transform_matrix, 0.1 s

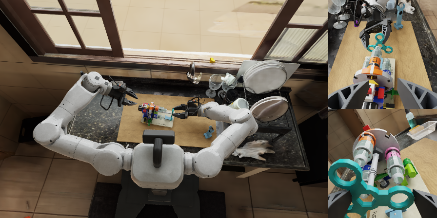R 389 -73 103, -1 99 -15, 86 -7 -50, 67. L 367 161 270, -1 -79 -61, -100 1 0, 43. Camera -178 -25 1209, 47 2 -88, 6 -100 1
right matrix: 0.508 0.861 -0.006 0.389 0.132 -0.070 0.989 -0.073 0.851 -0.504 -0.149 0.103; gripper: 0.067
left matrix: -0.003 -1.000 -0.007 0.367 -0.614 0.007 -0.789 0.161 0.789 0.002 -0.614 0.270; gripper: 0.043

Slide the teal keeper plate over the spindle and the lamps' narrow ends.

right matrix: 0.516 0.857 -0.006 0.391 0.144 -0.080 0.986 -0.062 0.844 -0.510 -0.164 0.101; gripper: 0.025
left matrix: -0.002 -1.000 -0.007 0.367 -0.614 0.007 -0.789 0.161 0.789 0.003 -0.614 0.270
